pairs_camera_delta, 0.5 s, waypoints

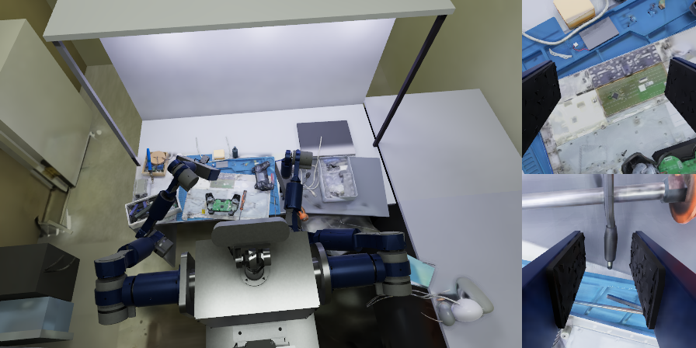R 102 90 1383, 2 50 87, 27 83 -48, 29. L -215 -21 1323, 23 1 97, 91 36 -22, 70. Camera 1258, -1 -50 -86

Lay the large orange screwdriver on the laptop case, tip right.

R: position x=+0 y=+0 z=+0 grip=-29 | L: position x=+0 y=+0 z=+0 rotation rx=+0.0 ry=-0.1 rz=+0.1 grip=+1
